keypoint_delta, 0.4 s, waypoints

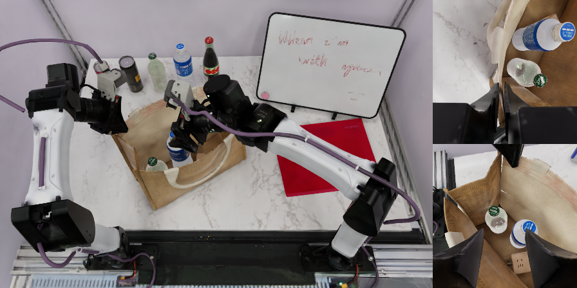R -125 669 403, -90 40 17, 19 2 98, 52. L -277 721 459, 48 77 43, 82 -21 -54, 7. Camera 970, -3 87 48, 100 4 0

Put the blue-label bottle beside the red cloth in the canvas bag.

R523463416503505494503504503 L498490500509501496463504523
